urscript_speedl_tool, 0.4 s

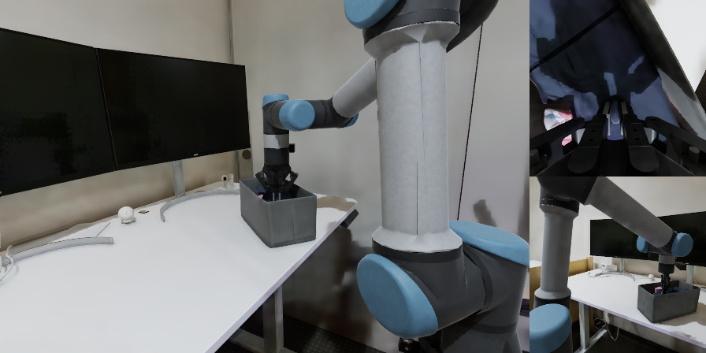R 31 264 861, 0 100 0, 98 0 -22, 10. Camera 366, -1 22 97, 100 3 0

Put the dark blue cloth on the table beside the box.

speedl(in_tool([0.000, 0.000, -0.057, 0.00, 0.00, -0.01]), a=5)
rq_move(255)
